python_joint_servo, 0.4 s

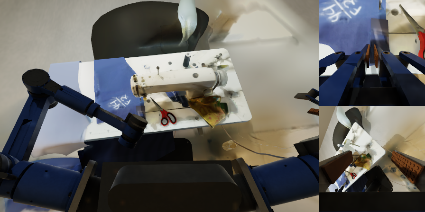R joints 95 -62 -152 -70 -146 -99, 237 -519 348, 53 9 -85, -55 -73 -41, 75. L joints 8 79 -112 130 -92 56, 272 140 42, 49 4 -87, 9 -100 0, 8. Camera 19 18 888, 37 -1 -93, -2 -100 0
right.servo_j([1.664, -1.084, -2.649, -1.224, -2.557, -1.720])
right.gripper.move(0.075)
left.servo_j([0.134, 1.370, -1.963, 2.262, -1.598, 0.975])
left.gripper.move(0.008)

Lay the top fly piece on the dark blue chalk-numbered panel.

left.servo_j([0.147, 1.369, -1.962, 2.284, -1.602, 0.979])
left.gripper.move(0.000)
